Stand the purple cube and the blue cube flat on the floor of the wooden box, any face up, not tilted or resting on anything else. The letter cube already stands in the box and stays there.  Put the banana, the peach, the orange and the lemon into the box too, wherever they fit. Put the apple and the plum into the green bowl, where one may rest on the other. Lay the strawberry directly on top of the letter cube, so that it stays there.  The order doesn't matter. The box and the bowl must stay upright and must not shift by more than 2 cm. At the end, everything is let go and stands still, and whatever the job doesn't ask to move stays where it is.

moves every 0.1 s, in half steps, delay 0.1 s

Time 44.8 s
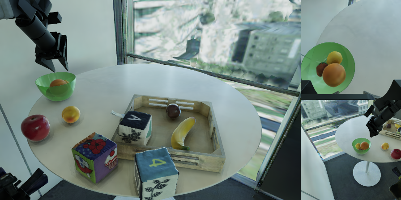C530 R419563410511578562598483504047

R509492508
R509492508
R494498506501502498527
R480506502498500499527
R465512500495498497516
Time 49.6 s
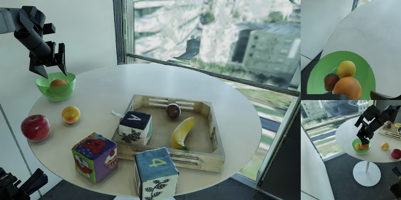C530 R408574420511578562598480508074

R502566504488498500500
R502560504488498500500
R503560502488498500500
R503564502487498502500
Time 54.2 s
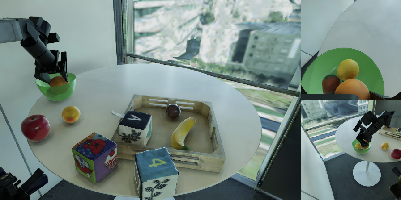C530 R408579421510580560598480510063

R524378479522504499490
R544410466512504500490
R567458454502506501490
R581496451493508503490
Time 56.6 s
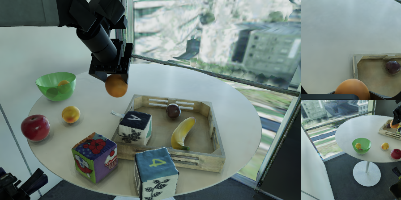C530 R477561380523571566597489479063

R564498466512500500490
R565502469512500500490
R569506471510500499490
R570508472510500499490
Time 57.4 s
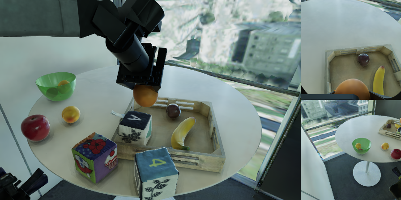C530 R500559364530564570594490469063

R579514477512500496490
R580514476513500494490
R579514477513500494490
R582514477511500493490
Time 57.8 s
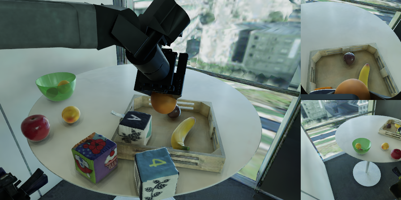C530 R513559357535560572593489464063

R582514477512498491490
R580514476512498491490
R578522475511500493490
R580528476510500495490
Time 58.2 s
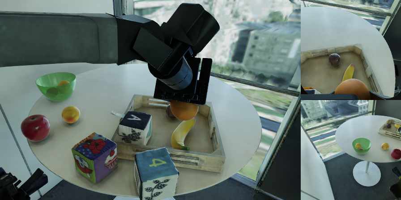C530 R525559350541554573591487459063

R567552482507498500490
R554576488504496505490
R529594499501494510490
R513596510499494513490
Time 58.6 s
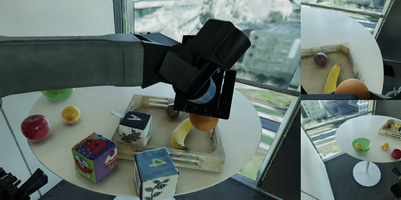C530 R536564345544552574589487456063

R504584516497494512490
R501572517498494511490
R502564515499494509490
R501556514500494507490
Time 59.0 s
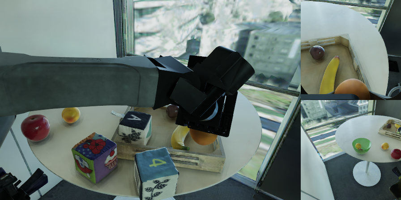C530 R537574344541555573590492456063

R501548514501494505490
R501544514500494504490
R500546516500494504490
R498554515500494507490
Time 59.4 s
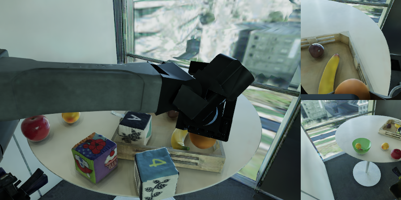C530 R537577344540556573590493457063

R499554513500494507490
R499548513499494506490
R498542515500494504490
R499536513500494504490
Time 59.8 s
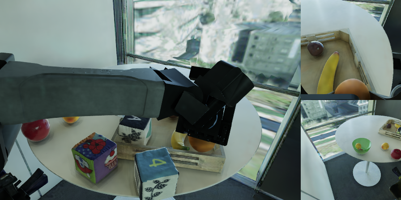C530 R537580344539557572590494457063

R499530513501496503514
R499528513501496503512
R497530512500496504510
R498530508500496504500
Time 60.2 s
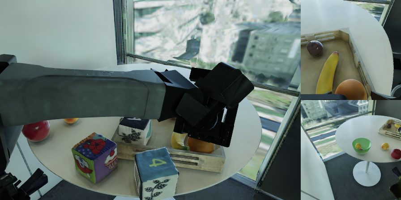C530 R538581345539557573590494457075

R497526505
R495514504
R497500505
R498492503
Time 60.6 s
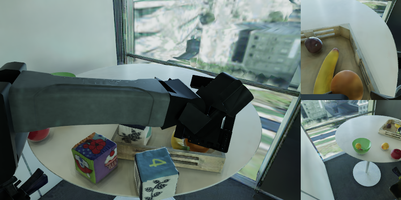C530 R538585345536558573591496458074

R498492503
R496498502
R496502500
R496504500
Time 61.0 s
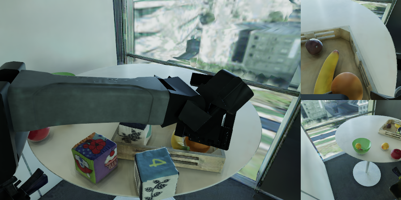C530 R538584346537557573591495458074

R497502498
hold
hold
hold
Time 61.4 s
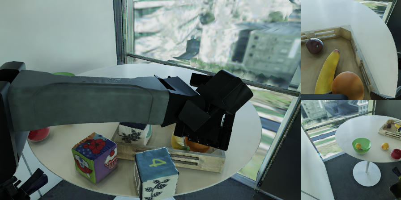C530 R538584346536558573591496458074

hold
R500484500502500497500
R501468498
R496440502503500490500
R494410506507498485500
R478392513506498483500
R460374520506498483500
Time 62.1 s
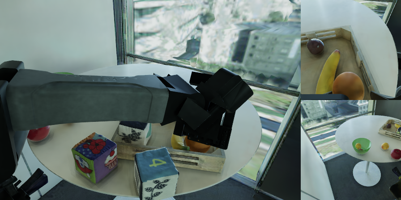C530 R537582346536557573591495459074

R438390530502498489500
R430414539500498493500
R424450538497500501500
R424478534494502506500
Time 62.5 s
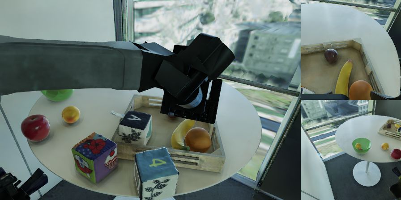C530 R527569352535556575593493463074

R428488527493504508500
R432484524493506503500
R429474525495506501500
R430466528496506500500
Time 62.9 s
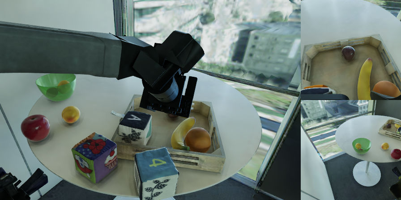C530 R513572358528562573594498466074

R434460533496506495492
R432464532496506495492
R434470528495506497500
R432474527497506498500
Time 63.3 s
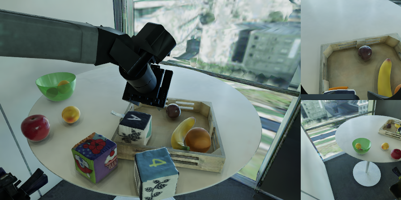C530 R500571365524566571595500468065

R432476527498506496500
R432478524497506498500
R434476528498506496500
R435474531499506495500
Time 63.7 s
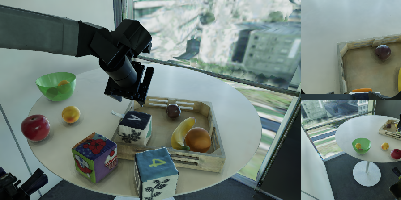C530 R487572370521570568596501471066

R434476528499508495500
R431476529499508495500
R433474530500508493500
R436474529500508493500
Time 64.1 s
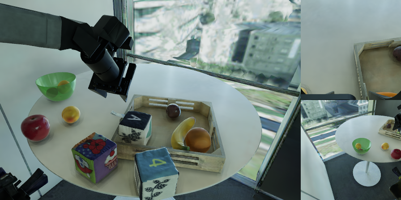C530 R473572377518573566596500473066

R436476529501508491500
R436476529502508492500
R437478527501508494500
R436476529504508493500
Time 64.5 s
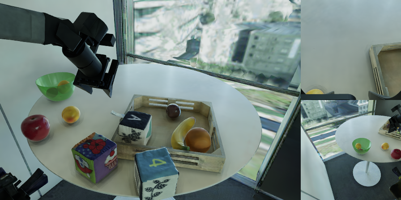C530 R460572383518575564597499475066

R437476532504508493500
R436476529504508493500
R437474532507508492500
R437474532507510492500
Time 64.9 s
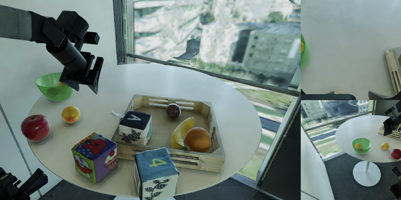C530 R447573389517576563597497477066

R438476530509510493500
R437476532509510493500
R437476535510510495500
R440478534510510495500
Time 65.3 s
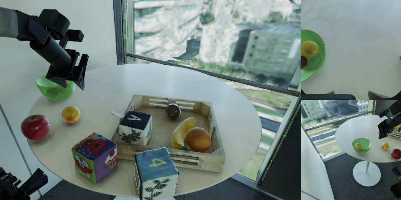C530 R434573395517576563598496478066

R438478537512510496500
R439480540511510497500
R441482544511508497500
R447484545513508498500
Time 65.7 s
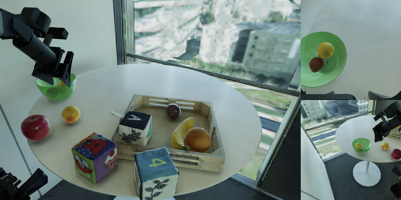C530 R420572399517575564598495480066

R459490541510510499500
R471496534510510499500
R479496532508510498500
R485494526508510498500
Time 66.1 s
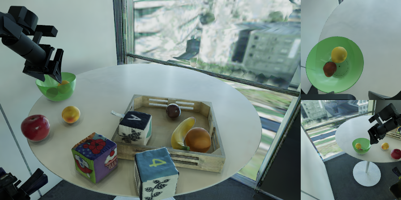C530 R411572404517574565598495480066

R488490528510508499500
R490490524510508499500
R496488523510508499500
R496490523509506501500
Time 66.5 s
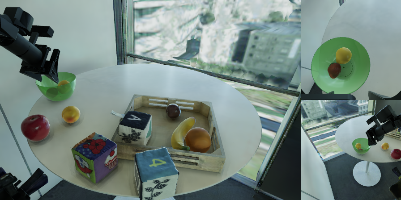C530 R408572405517573566598495479066

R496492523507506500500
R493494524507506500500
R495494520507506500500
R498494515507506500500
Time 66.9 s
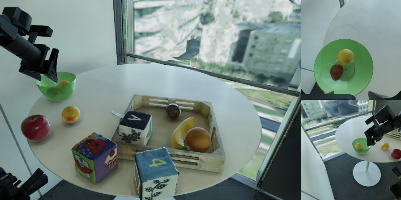C530 R406573407517573566598496479066

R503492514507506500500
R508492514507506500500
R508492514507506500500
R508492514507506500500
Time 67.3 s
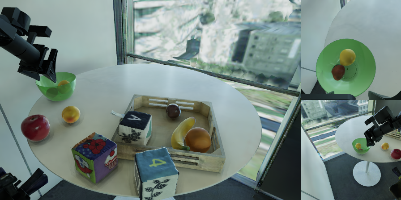C530 R405573407517573566598496479066

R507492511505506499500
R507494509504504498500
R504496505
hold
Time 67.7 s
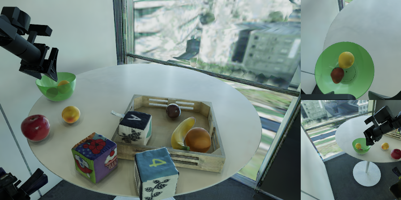C530 R406572408519571568597496477066

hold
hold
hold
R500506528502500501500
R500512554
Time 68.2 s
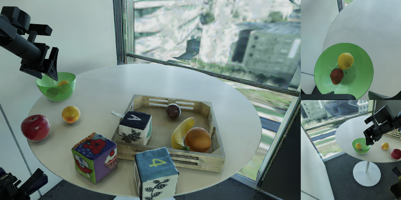C530 R406572409520571568597496476066

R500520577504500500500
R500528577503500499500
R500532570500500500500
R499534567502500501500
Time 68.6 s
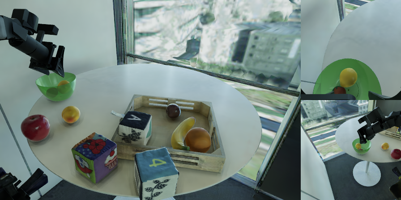C530 R407574423520567572597497476066

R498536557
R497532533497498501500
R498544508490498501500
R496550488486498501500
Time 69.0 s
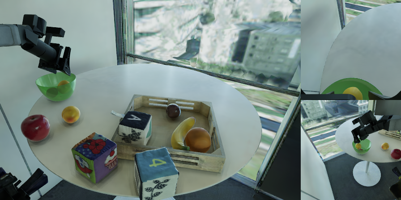C530 R407577434520563575597498475066

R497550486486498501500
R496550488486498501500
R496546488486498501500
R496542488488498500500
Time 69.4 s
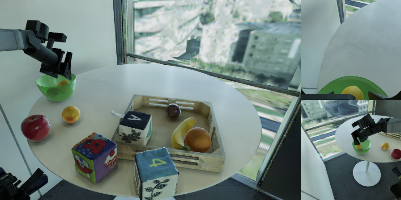C530 R407583434520566572597497476066

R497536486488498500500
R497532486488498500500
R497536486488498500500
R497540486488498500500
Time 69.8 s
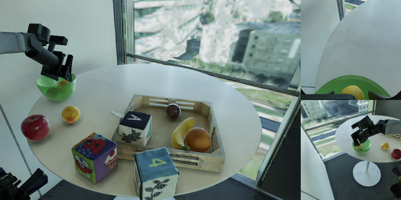C530 R407586434520567571597497476066

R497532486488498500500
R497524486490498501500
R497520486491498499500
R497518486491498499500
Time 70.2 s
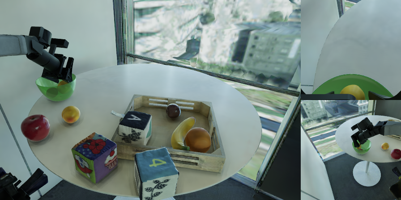C530 R407588434520568570597496476066

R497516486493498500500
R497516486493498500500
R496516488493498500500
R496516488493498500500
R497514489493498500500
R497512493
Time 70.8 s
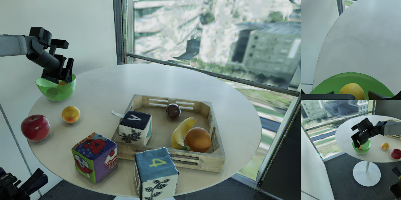C530 R407589433520570569597496476066

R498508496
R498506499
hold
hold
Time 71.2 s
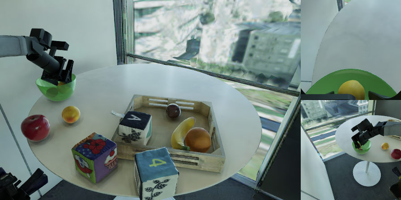C530 R407590432520571567597495476066

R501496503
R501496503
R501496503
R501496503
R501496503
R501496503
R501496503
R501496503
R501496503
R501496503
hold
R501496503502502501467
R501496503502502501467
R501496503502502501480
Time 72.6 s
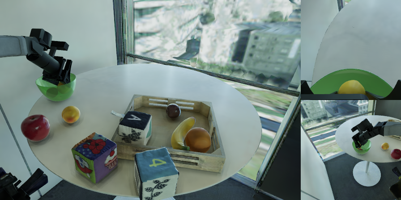C530 R407590432520572567597495477050

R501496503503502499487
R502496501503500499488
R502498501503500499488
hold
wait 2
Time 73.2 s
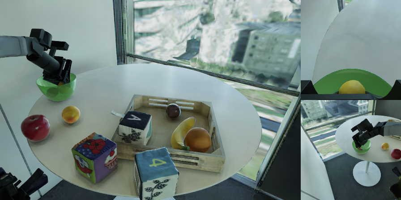C530 R407590433520571568597496476046

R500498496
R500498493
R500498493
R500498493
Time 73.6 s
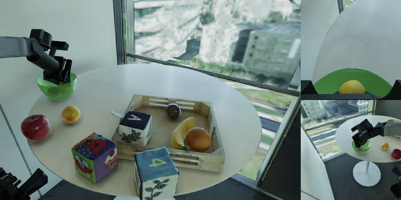C530 R407590433520570569597496476046

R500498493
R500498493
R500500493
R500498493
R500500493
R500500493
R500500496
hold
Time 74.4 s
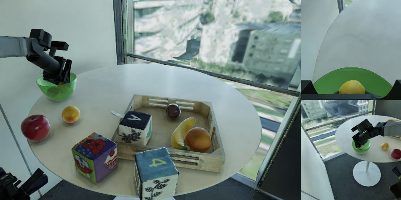C530 R407590433520570568597496476046

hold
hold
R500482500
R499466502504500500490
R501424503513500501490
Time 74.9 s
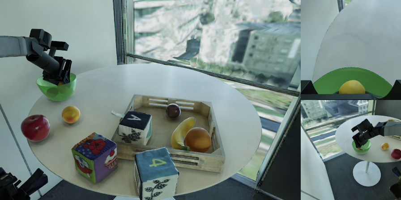C530 R407590432520571567597495477046

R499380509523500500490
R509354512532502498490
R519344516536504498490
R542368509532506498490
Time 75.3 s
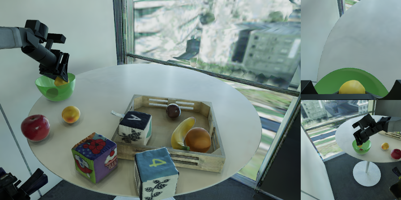C530 R407580430520569570597496476046

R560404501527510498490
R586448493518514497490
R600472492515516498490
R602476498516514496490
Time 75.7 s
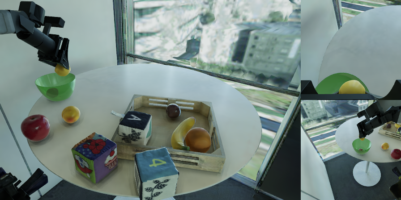C530 R414567426524564573596497471046

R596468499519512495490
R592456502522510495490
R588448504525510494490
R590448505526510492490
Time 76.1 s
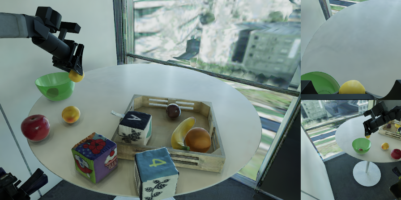C530 R429570421530566569593497463046

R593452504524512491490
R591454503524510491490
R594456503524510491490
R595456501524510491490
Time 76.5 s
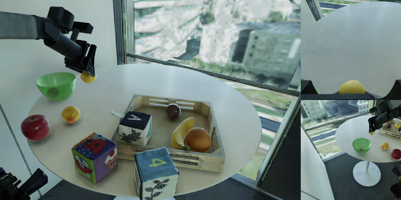C530 R443570417536564568590497456046

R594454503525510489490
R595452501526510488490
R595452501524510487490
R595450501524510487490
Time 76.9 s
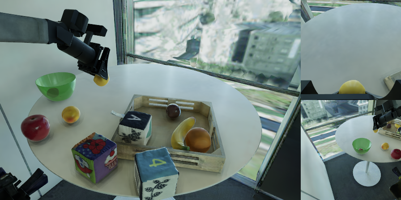C530 R456570413541562567586497450046

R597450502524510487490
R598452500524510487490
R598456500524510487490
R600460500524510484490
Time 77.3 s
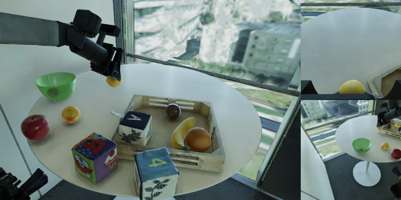C530 R470569408547558566582497443046

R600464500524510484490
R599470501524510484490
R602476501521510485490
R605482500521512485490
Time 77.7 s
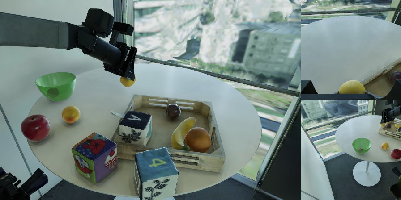C530 R483565404554553565578498437046

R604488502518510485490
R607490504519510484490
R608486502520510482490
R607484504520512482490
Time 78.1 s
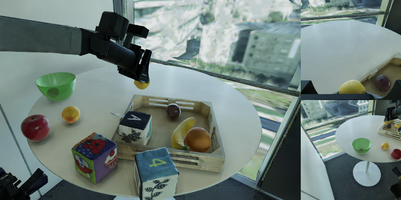C530 R496566399560549563573498432046

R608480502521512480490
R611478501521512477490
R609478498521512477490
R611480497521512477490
